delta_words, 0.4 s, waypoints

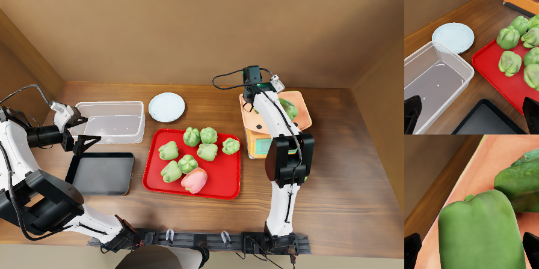R 262 677 542, 49 72 49, 51 21 -83, 93. L -377 573 333, 61 59 53, 67 -3 -75, 96. Camera 845, 0 88 48, 100 0 0

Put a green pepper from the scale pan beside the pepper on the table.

R right 5 down 17 away 2 tipnear 2 ccw 1 open 1 L right 0
